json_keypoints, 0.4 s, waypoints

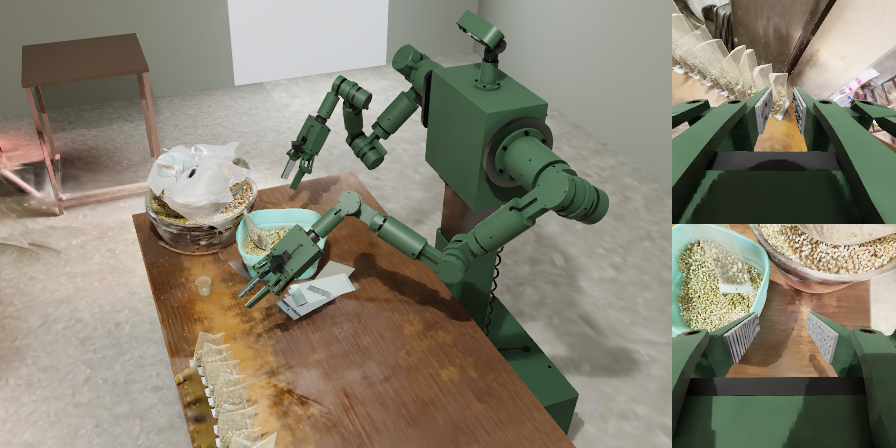R 447 -364 178, 51 5 -86, 10 -99 0, 60. L 711 166 194, 80 7 -60, 33 -89 33, 25. Camera 953 1475 1314, -28 -78 -56, -94 34 0
{"right": {"points": [386.1, -370.5, 280.6, 443.1, -324.2, 177.6, 451.5, -403.8, 177.6]}, "left": {"points": [615.5, 157.0, 266.0, 718.8, 145.8, 201.9, 703.9, 186.1, 186.9]}}

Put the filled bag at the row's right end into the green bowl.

{"right": {"points": [386.1, -370.5, 280.6, 443.1, -323.6, 177.6, 451.6, -404.5, 177.6]}, "left": {"points": [653.3, 173.7, 227.9, 757.4, 168.6, 163.8, 738.3, 209.2, 147.3]}}
